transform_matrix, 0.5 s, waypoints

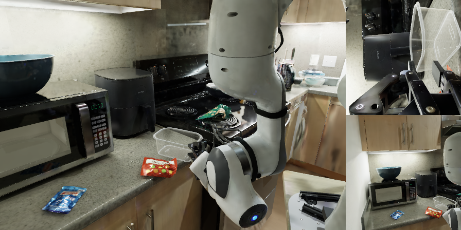R 454 -144 92, 64 -77 -6, -1 7 -100, 30. Camera 254 519 475, 36 -87 -34, -93 -38 0
matrix: -0.771 -0.010 0.637 0.454 -0.636 0.074 -0.768 -0.144 -0.040 -0.997 -0.064 0.092; gripper: 0.030

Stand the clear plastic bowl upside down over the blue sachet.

matrix: -0.777 -0.029 0.629 0.441 -0.630 0.047 -0.775 -0.157 -0.007 -0.998 -0.055 0.091
